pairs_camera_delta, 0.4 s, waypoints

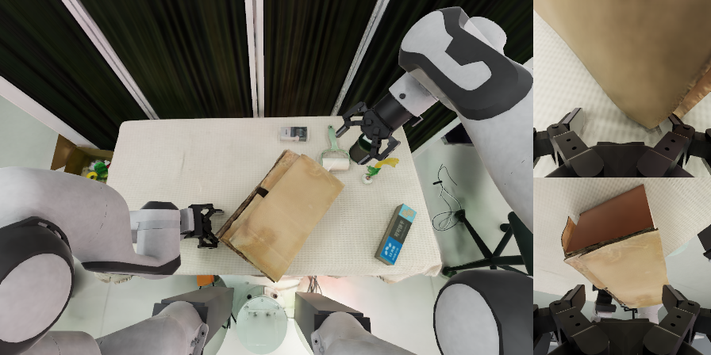R 215 -75 633, -55 58 60, 51 80 -31, 85. L -151 167 843, 70 13 71, 18 92 -35, 85. Camera 864, -1 -36 -93

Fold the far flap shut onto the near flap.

R: position x=-1 y=+3 z=+3 rotation rx=-0.2 ry=+0.2 rz=-0.2 | L: position x=-29 y=-33 z=-6 rotation rx=+0.3 ry=+0.6 rz=-4.2
